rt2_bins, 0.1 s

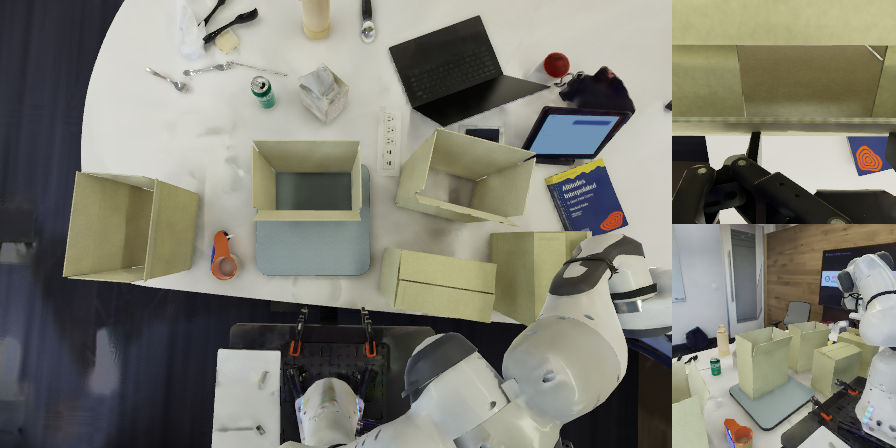R 359 -674 283, -1 -23 -97, 100 0 -1, 88. Camera 451 8 1107, 4 -2 -100, 1 -100 2

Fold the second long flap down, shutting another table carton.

0 129 127 122 139 127 127 0
